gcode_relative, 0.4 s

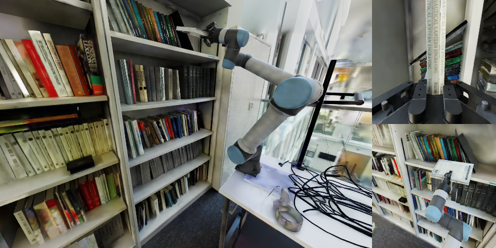R 394 94 888, 96 -4 27, 27 -4 -96, 17. Camera -204 871 589, 65 -69 -31, -72 -69 2

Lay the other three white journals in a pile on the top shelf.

G91 G1 X8.2 Y-109.5 Z1.1 A0.2 B3.6 C-0.8 S0.0
